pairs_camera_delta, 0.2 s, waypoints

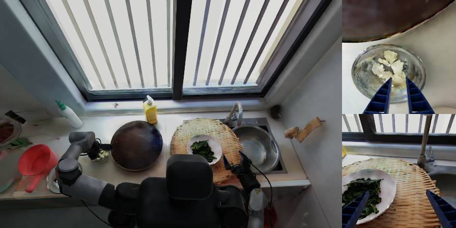R 387 259 1140, -23 -63 74, 97 -19 14, 102. L -496 279 1235, -1 54 84, 13 83 -54, 24. Camera 1244, 1 -55 -84

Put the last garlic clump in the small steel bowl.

R: position x=+0 y=+0 z=+0 rotation rx=+0.0 ry=+0.0 rz=-0.1 | L: position x=+1 y=+8 z=+13 rotation rx=-0.1 ry=+0.1 rz=-0.2 grip=-2
